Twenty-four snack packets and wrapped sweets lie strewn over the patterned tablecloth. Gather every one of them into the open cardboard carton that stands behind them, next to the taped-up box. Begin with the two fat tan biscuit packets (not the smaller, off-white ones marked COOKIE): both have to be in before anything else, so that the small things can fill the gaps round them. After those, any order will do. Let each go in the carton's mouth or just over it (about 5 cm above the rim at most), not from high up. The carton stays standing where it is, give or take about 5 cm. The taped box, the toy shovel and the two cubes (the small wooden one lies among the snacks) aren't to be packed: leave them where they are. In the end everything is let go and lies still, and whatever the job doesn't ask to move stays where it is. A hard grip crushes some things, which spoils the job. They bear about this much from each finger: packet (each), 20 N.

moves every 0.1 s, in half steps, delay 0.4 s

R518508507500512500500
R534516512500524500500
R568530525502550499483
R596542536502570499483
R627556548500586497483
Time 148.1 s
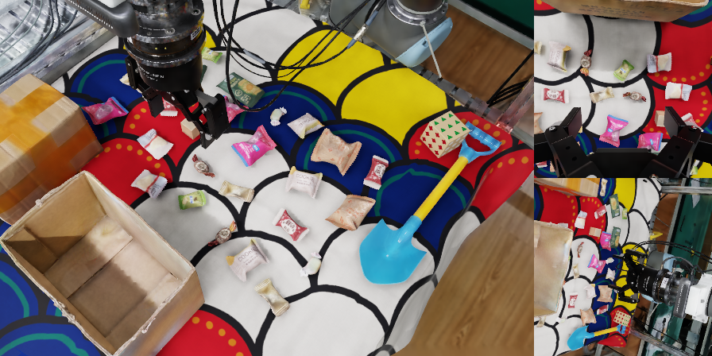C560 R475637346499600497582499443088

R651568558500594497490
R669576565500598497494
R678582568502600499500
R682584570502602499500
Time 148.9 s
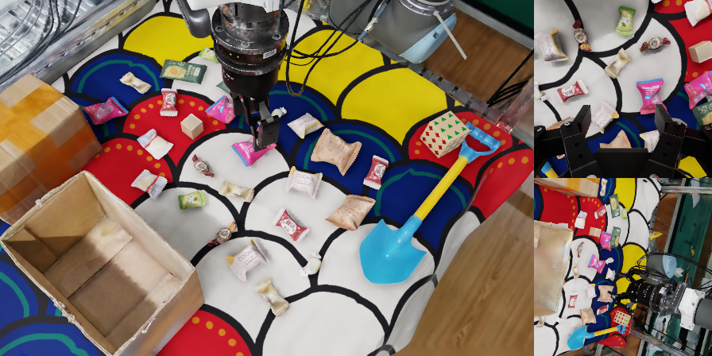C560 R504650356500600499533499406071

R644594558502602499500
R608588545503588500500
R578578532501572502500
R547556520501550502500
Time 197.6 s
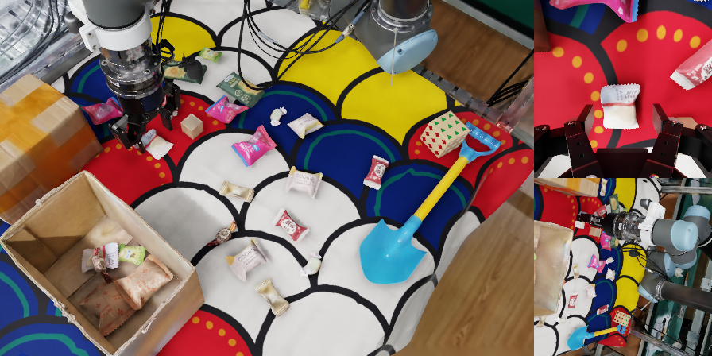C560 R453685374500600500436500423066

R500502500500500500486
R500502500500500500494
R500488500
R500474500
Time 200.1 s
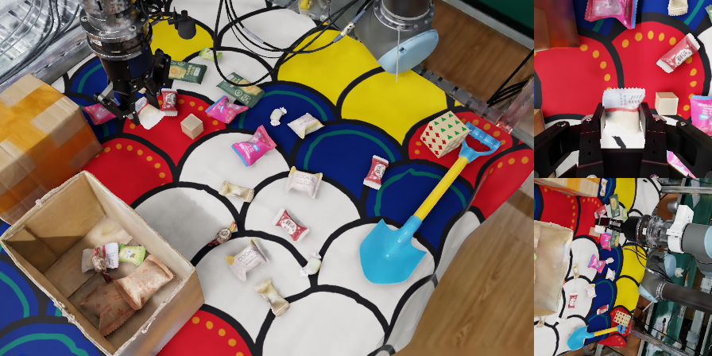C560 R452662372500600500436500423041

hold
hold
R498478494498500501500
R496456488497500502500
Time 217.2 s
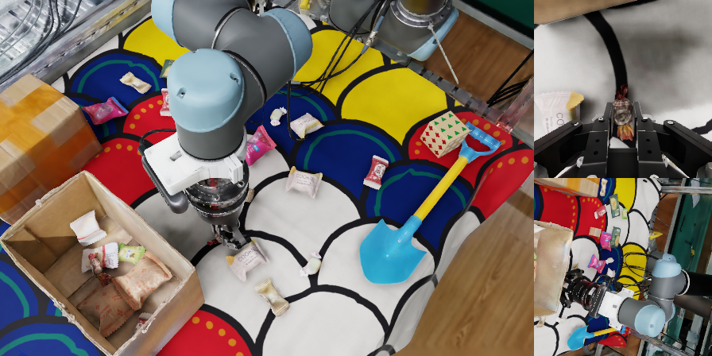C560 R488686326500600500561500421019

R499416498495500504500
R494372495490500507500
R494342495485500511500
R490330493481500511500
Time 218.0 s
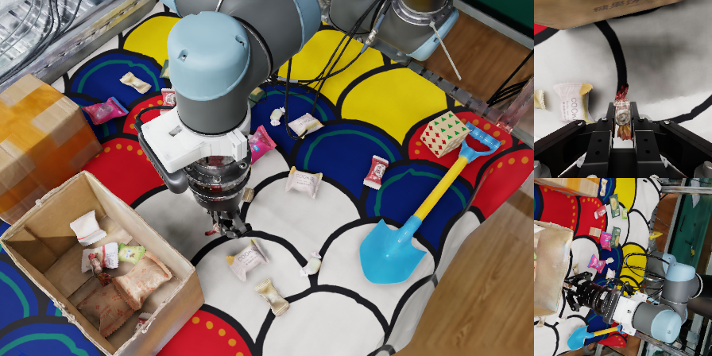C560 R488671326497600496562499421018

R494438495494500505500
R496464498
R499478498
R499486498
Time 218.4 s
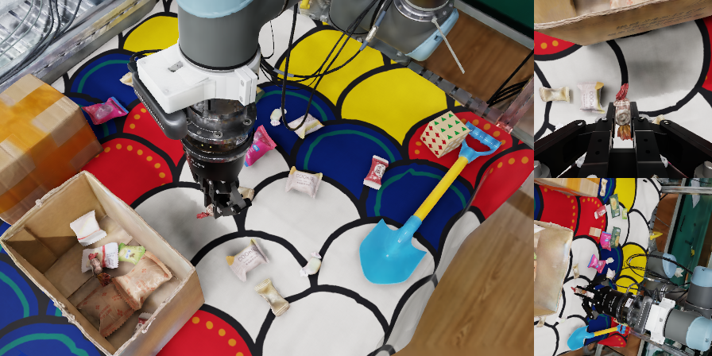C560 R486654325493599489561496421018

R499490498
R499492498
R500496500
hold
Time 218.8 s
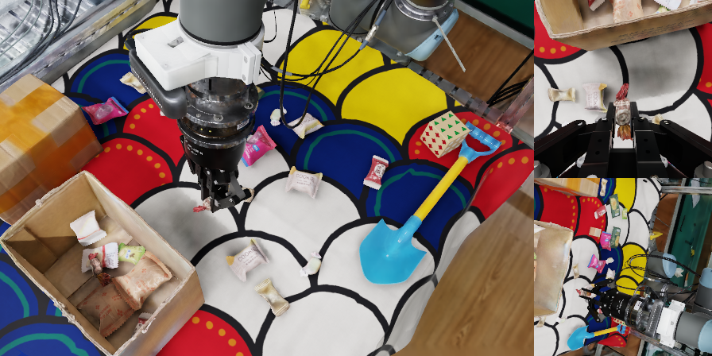C560 R486650325492599487562495421018

hold
hold
hold
hold
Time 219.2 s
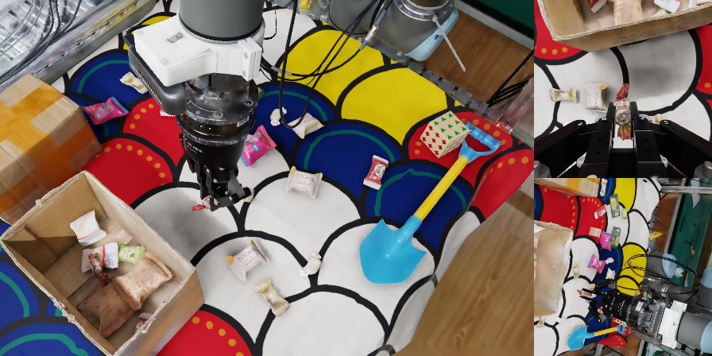C560 R486649324491599487562495421018

R490486493
R481468487
R459442471
R439420458
R411422436
R389428420
R371456406
R358482398
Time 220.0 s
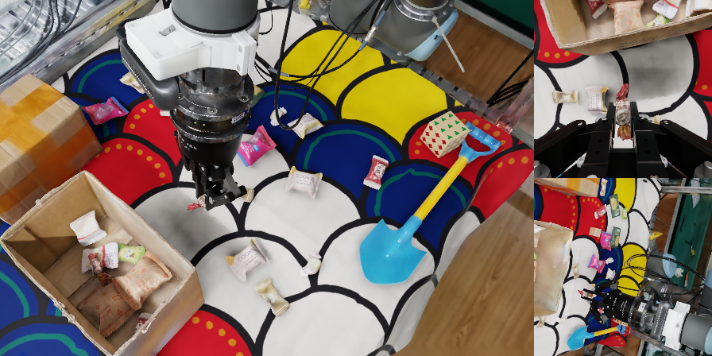C560 R483644322491599487561495421018

R371514406
R385540418
R415548438
R438550456
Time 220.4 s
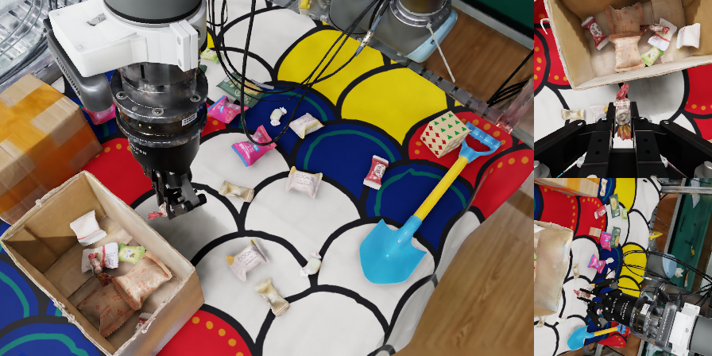C560 R467636311491599487561495421018

R460542472500500500537
R475534483500500500537
R487524489500500500537
R492516493500500500537
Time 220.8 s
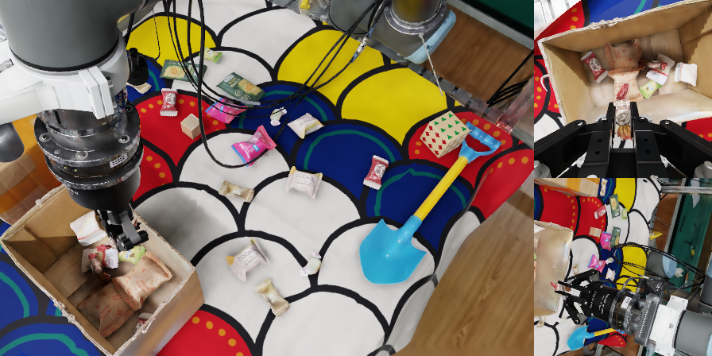C560 R457640303491599487561495421018

R496512498500500500526
R499510498500500500511
R499508498
R500506500
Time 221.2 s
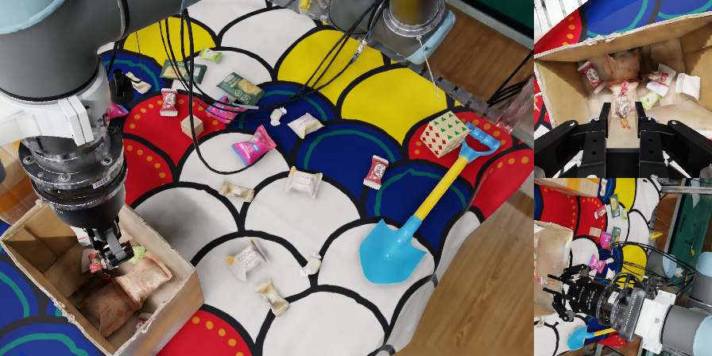C560 R454643301491599487561495421043

hold
hold
hold
hold
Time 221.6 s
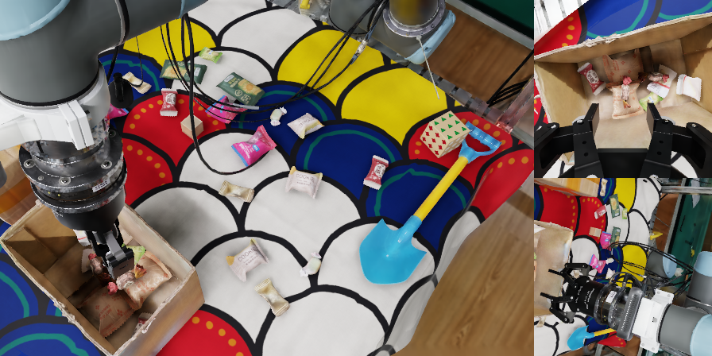C560 R454644301491599487561495421055

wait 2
R510482500501486502500
R522466499504474505500
R556448499509450508500
R589432497511428515500
R632444495515412517500
R665460495516402518500
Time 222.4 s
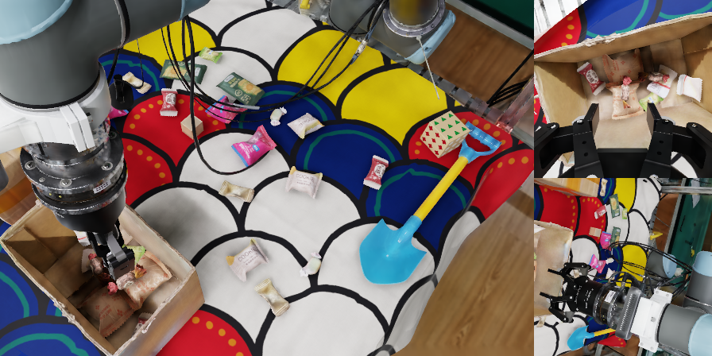C560 R454645301491599487563496423055

R690490495519398519500
R702514495520396517500
R702542495520396517500
R698562496520394517500
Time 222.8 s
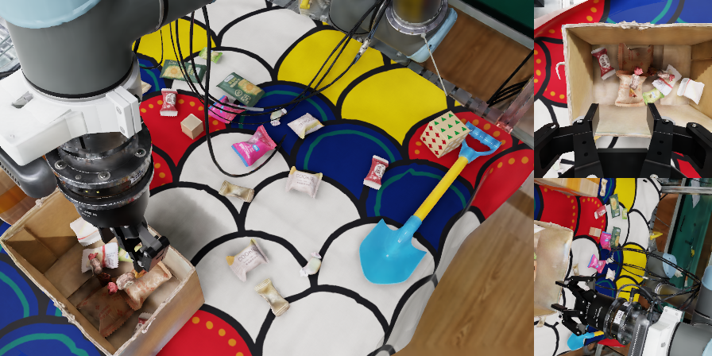C560 R466638301489599489584503445055

R674600497522394516500
R650630499522394516500
R609646500523394515500
R576650502525394514500
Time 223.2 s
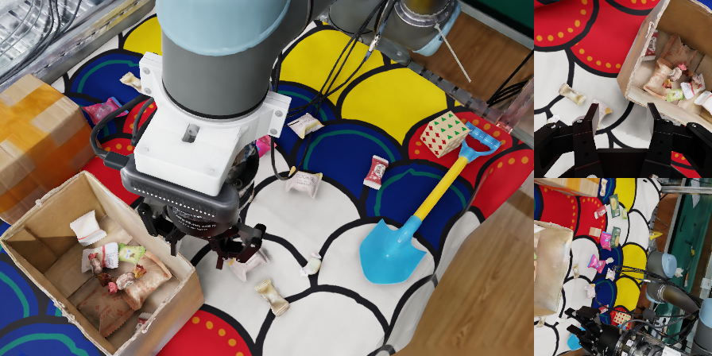C560 R490641300486599492598513486055

R546630501521410512500
R527612503519426509500
R516576501514450505500
R508548501508470504500
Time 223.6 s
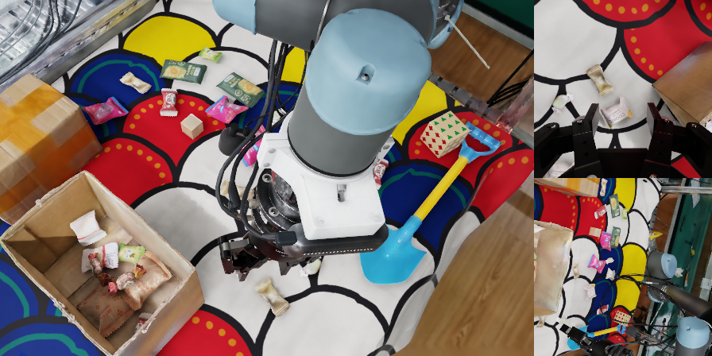C560 R507656299483598495593518531055

R504526499504484502500
R502512499503492500500
R502506499
hold
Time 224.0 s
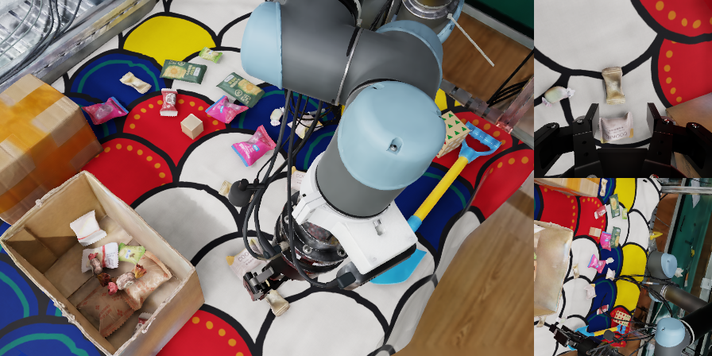C560 R510669300481598497580518558055

hold
hold
hold
hold
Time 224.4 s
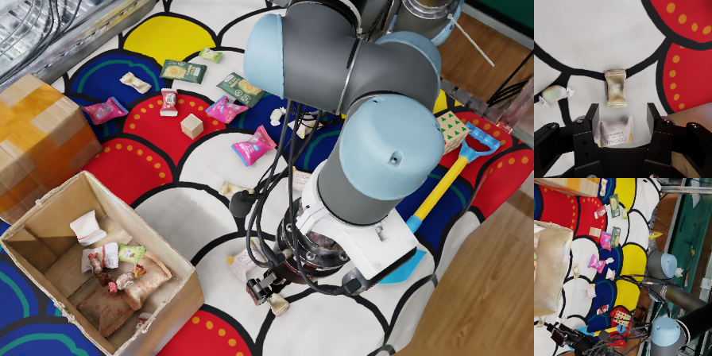C560 R510671300481598497578517561055

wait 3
R501520502500500490500
R501542502503500480500
R501570502505500469500
R501590502508500460500
R501590502505500466500
R501584502504500475500
R500564500502500486500
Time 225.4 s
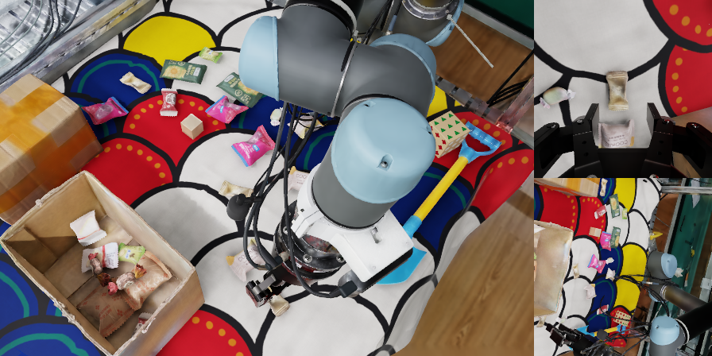C560 R510673300485599498578513561055

R500548500500500493500
R500532503500500497480
R500520503499500498480
R500512503500500500474
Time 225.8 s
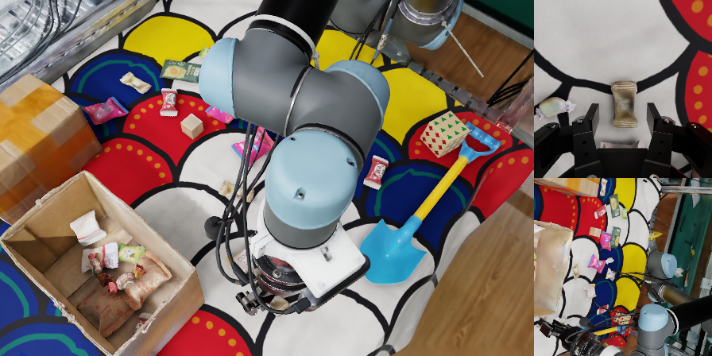C560 R511683299499600500579501561055

R500508503500500500474
R500506503500500500486
R498504501500500500494
R498490501
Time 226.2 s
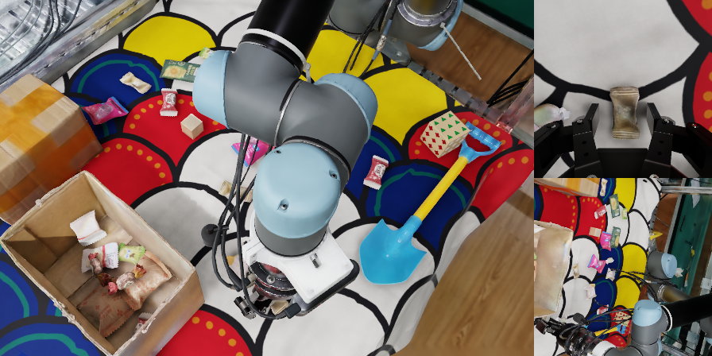C560 R511687300500600500579500561039

R498478501
R498446501
R496414501
R494380499
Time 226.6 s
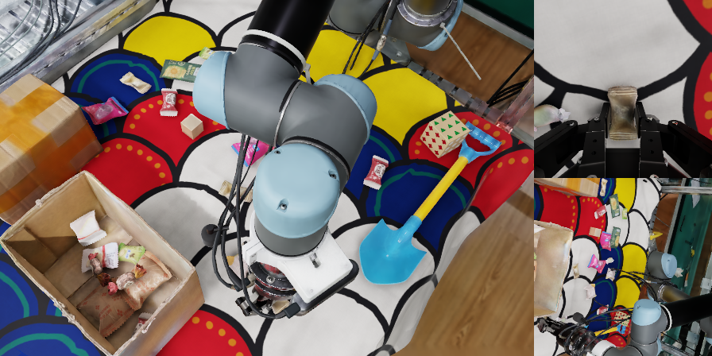C560 R511687300500600500579500561030

R494358499
R494364499498500501500
R494376499
R497410500
R497440500
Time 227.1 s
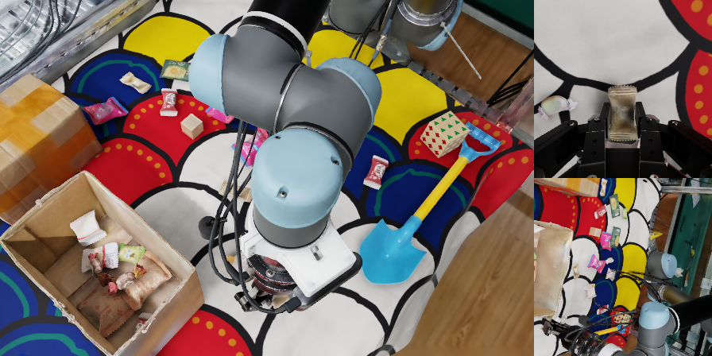C560 R510677300500600500579500561030

R497464500
R497478500
R498486501
R500490500
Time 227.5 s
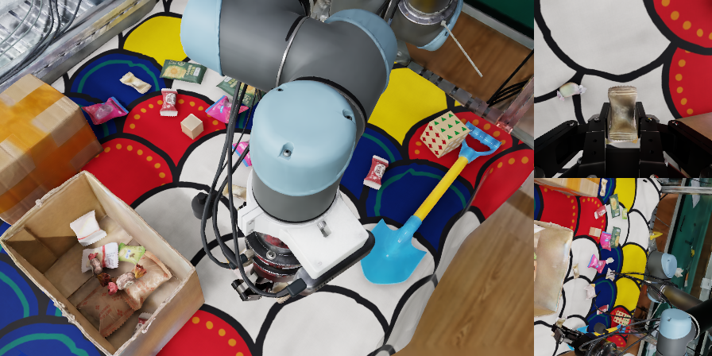C560 R510664300500600500579500561030

R500492500
R500496500
hold
hold
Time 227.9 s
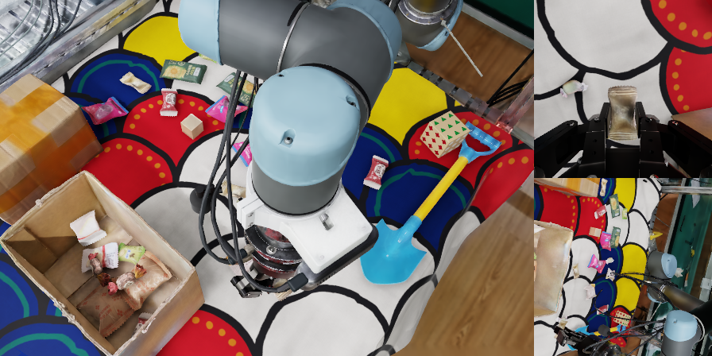C560 R510662300500600500579501561030

hold
hold
hold
R494480499498500501500
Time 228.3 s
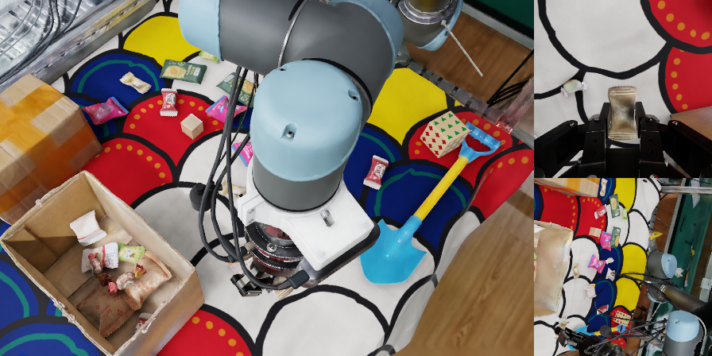C560 R509661300499600499579501561030

R489458498497500502500
R473420497492500503500
R459388495491500504500
R422372492489500505500
R393366489489500505500
R357384488489500505500
R333406486489500505500
R313444486490500507500
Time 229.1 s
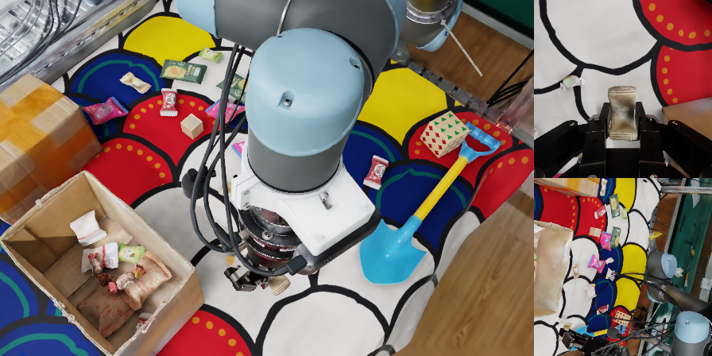C560 R506651299498600496579504561030

R302474484490500507500
R321510485490500507500
R342536487489500505500
R381546490491500504500
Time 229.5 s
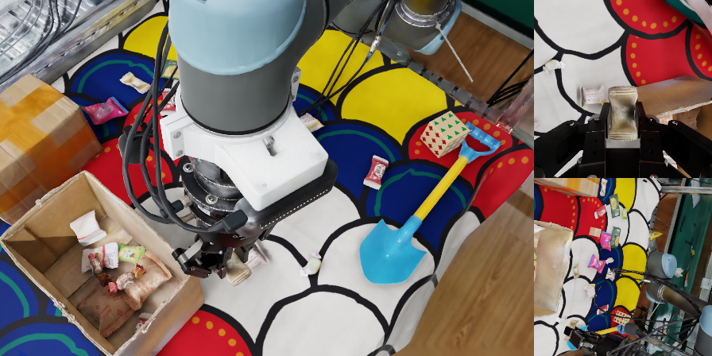C560 R486637297495599491579510560030

R412550492492500503500
R448546496496500501535
R470540497498500501535
R484530499500500500535
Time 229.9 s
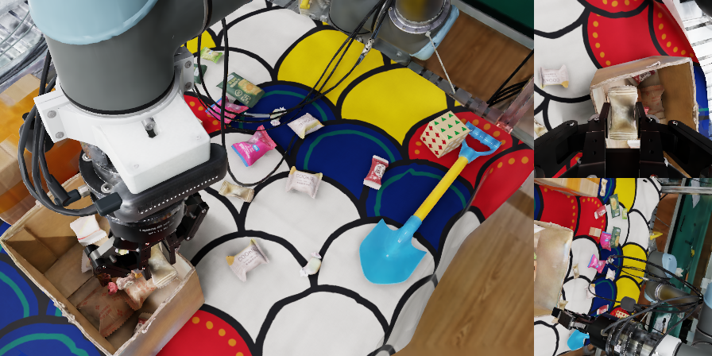C560 R467638296492599487579514560030

R493522500500500500535
R496514501500500500524
R498510501500500500509
R498508501
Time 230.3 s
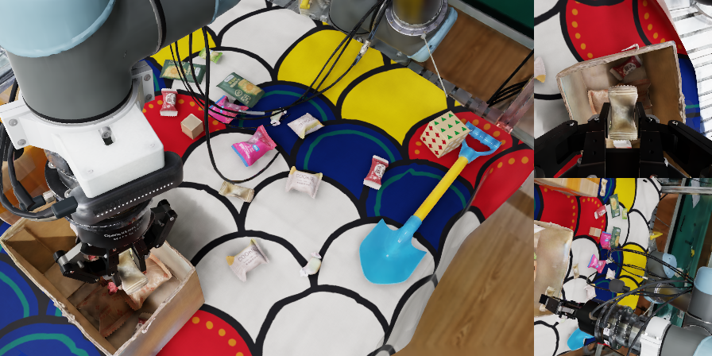C560 R461643295491598485579516560041

R500504500
hold
hold
hold
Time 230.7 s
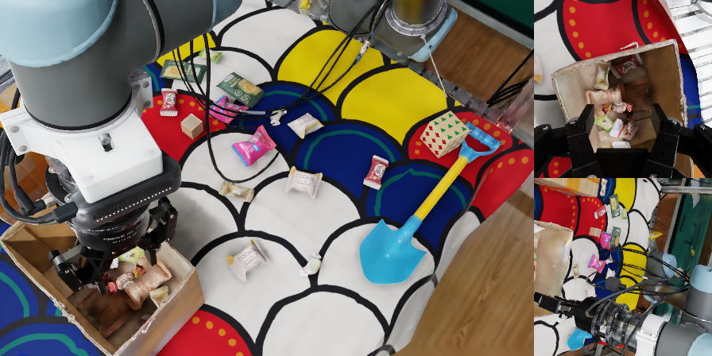C560 R461644295491598485578516560064

hold
R508480504500512497500
R513462508499524496500
R540432520500548493500
R562408531498568491500
R606414554497584490500
R642428572499594488500
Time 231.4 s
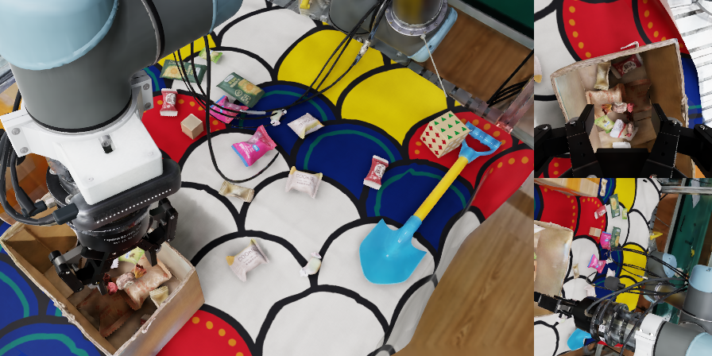C560 R461644295491599485580516558064

R668454587499598488500
R688478598499600488500
R668536590498602491500
R644590578498602491500
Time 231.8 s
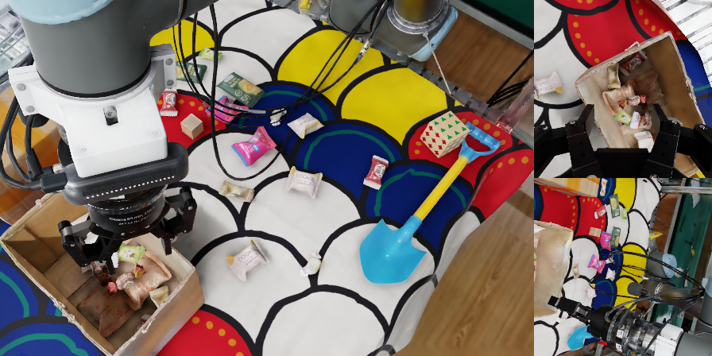C560 R470634300491599487594513532064

R601644553498602491500
R566682536497602492500
R538688522498602494500
R522684513498602494500
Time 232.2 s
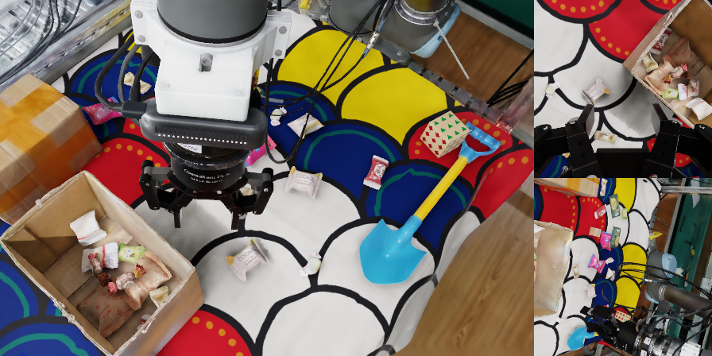C560 R491634311491599491599508491064

R514652509499588496500
R509626506499572496500
R505586504500550497500
R504554502499530498500
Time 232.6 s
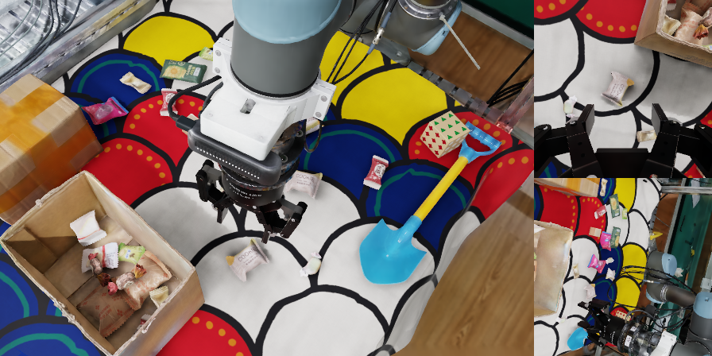C560 R498655315491599494587505450064

R503530500500516500500
R503516500500508500500
R503510500
R502506499
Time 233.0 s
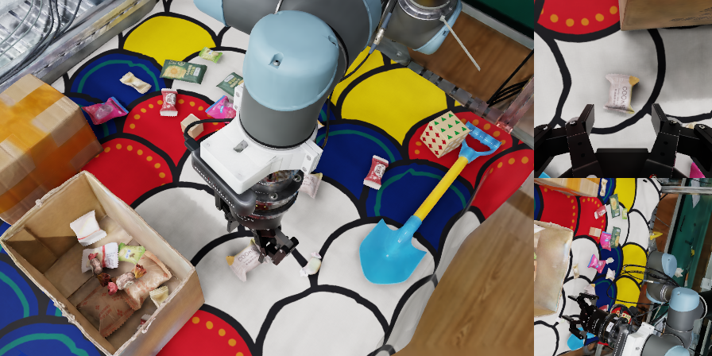C560 R499668315491599496569503428064

R500504500
hold
hold
hold
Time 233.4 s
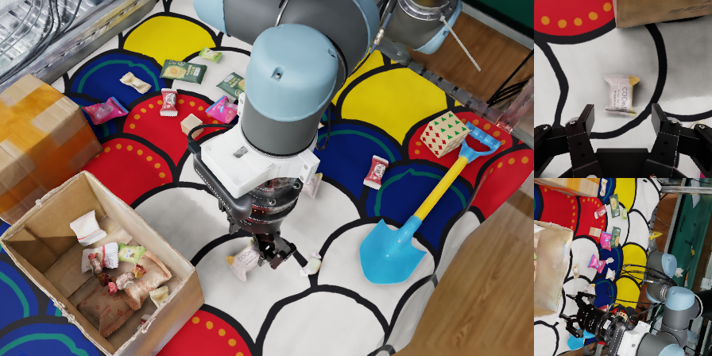C560 R500670315491599496567503425064

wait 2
R500516500502498496500
R501536502505500489500
R503560500507500485500
R503576500507500480500
R502576499505500484500
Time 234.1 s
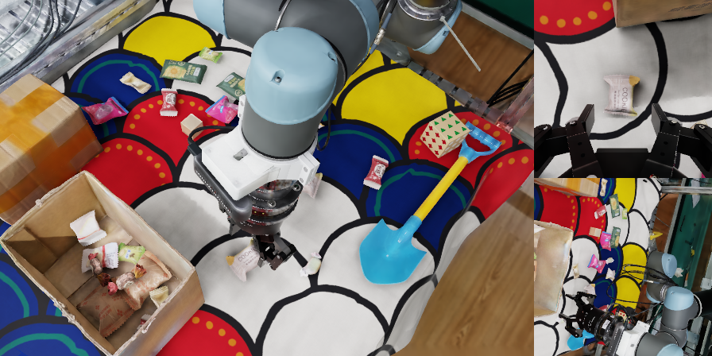C560 R500671315491599496567503425064

R502572499505500489500
R500556497502500493500
R500542500
R500526500500500497480
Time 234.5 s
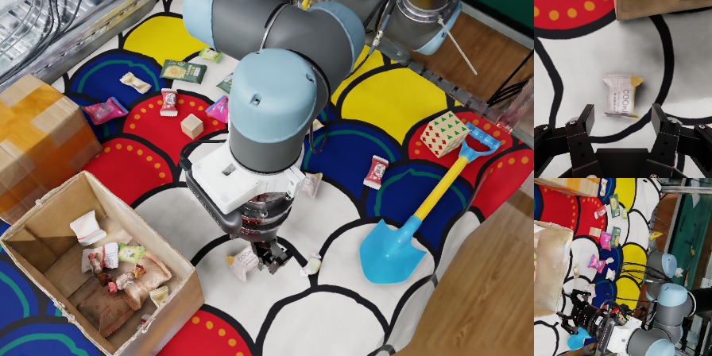C560 R500678316497600499567501426064

R500516500500500500480
R500508500500500500474
R500506500500500500474
R500504500500500500485
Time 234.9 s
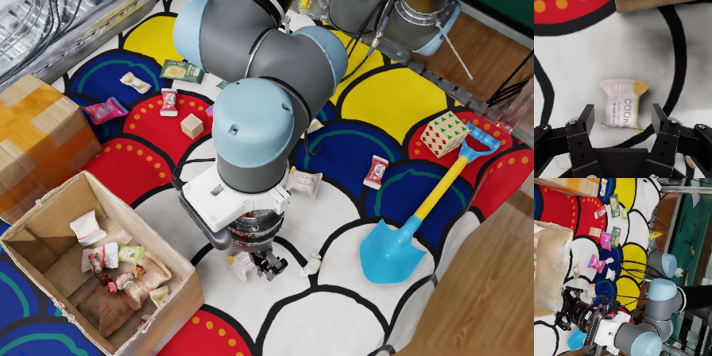C560 R500684315500600500567500426064

R500502500500500500494
R500488500
R500474500
R499444498497500502500
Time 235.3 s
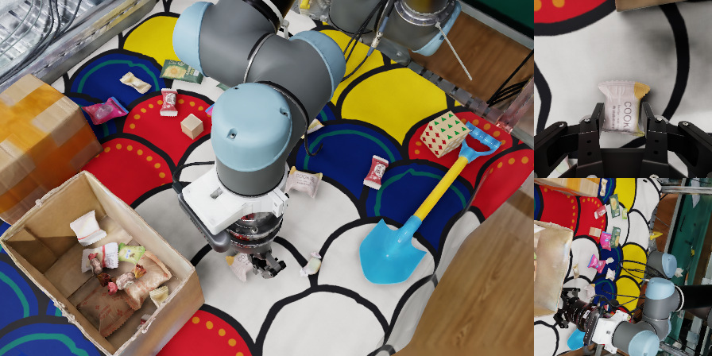C560 R500685315500600500567500426039

R496414498492500506500
R495384496483500510500
R494366495476500515500
R494370495475500516500
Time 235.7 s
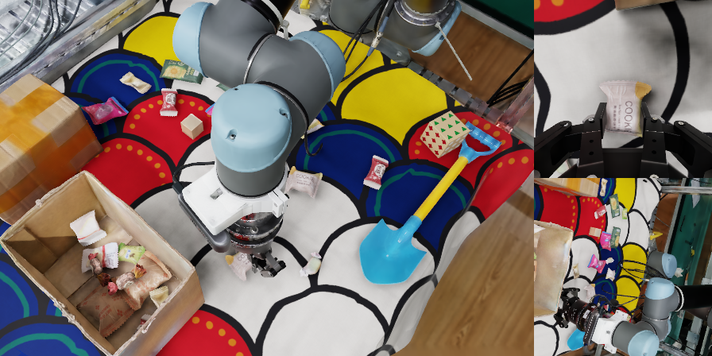C560 R500683316500600500567500426038

R495384496476500515500
R496416498483500510500
R497444500489500505500
R497468500494500502500
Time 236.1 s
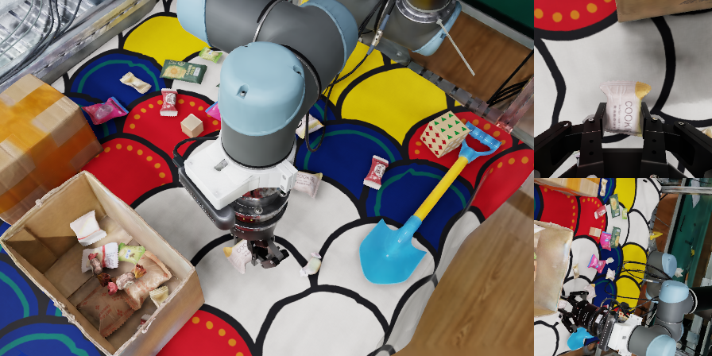C560 R499671315496600493567498426038

R500482500
R500490500
R500492500
R500494500
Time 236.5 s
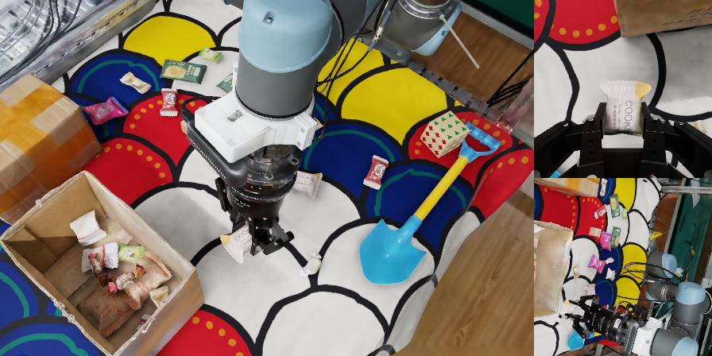C560 R499662315492599487567496426038

R500496500
hold
hold
hold
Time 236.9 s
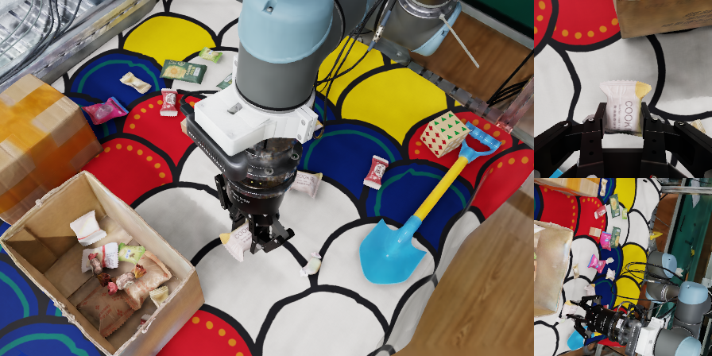C560 R499661315492599486567495426038

hold
hold
R496480498
R492458496
